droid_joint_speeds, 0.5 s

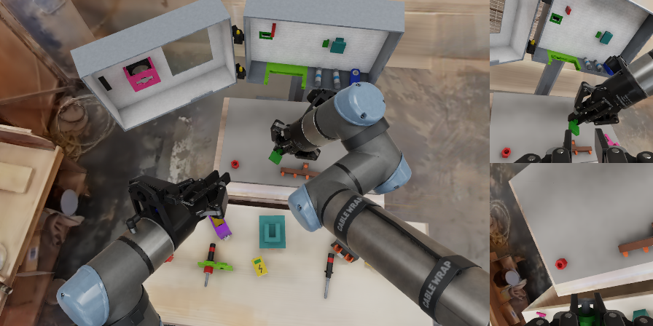R joints -53 -120 -102 -29 104 65, 585 33 974, 10 39 -92, -42 -82 -39, 18. L joints -67 -75 -154 6 42 7, 448 160 1139, 74 -49 -46, -31 -85 42, 25. Camera 247 80 1769, 35 5 -94, 5 -100 -3

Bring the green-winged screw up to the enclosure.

[-0.07, 0.12, -0.17, 0.26, 0.22, 0.22, 1.00, -0.44, -0.83, 0.02, 1.30, 0.36, -0.95, 0.71]
